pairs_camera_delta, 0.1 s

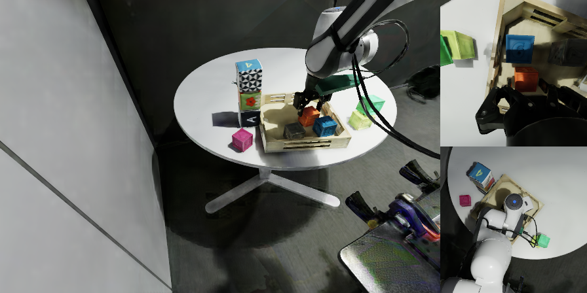R 342 -131 818, 9 70 71, -96 26 -13, 75. Camera 568, -9 -70 -71

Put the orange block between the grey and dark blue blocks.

position x=+0 y=+2 z=-3 rotation rx=-0.1 ry=-0.1 rz=+0.2 grip=-1
